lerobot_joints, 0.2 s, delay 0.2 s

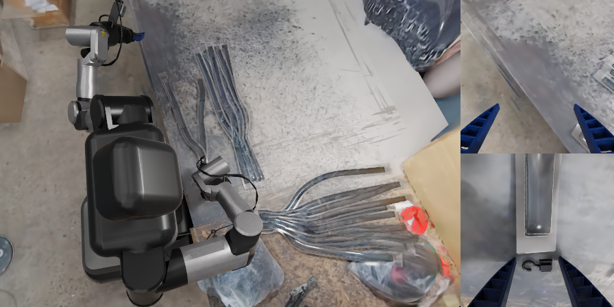R joints -84 -13 101 -100 114 -72 94, 201 14 11, 3 -8 -100, 95 33 0, 59. L joints 34 21 86 -102 -122 -73 -74, -30 734 213, 37 60 -71, 85 -53 -1, 102. Camera 214 -174 1254, 5 28 -96, 98 -20 0
{"right_j1.pos": -84.2, "right_j2.pos": -13.3, "right_j3.pos": 100.8, "right_j4.pos": -100.2, "right_j5.pos": 113.5, "right_j6.pos": -72.1, "right_j7.pos": 93.9, "right_grip.pos": 58, "left_j1.pos": 34.2, "left_j2.pos": 21.3, "left_j3.pos": 86.2, "left_j4.pos": -102.3, "left_j5.pos": -122.4, "left_j6.pos": -72.9, "left_j7.pos": -73.7, "left_grip.pos": 100}

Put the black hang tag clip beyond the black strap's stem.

{"right_j1.pos": -85.3, "right_j2.pos": -14.3, "right_j3.pos": 99.9, "right_j4.pos": -102.1, "right_j5.pos": 112.5, "right_j6.pos": -73.0, "right_j7.pos": 94.4, "right_grip.pos": 59, "left_j1.pos": 34.2, "left_j2.pos": 21.3, "left_j3.pos": 86.2, "left_j4.pos": -102.3, "left_j5.pos": -122.4, "left_j6.pos": -72.9, "left_j7.pos": -73.7, "left_grip.pos": 100}
